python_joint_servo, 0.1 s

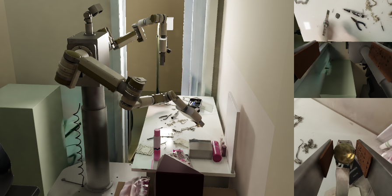R joints -25 71 -80 -141 -41 -138, 654 -48 108, 56 42 -72, 61 -80 1, 37. L joints -23 35 -110 -110 103 -56, 404 373 374, -2 0 -100, -2 -100 0, 84. Camera 523 -1775 890, -10 93 -34, 99 11 0
right.servo_j([-0.442, 1.239, -1.397, -2.463, -0.708, -2.413])
right.gripper.move(0.037)
left.servo_j([-0.399, 0.607, -1.927, -1.919, 1.805, -0.984])
left.gripper.move(0.084)

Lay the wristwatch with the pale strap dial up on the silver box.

right.servo_j([-0.418, 1.103, -1.457, -2.379, -0.665, -2.496])
right.gripper.move(0.031)
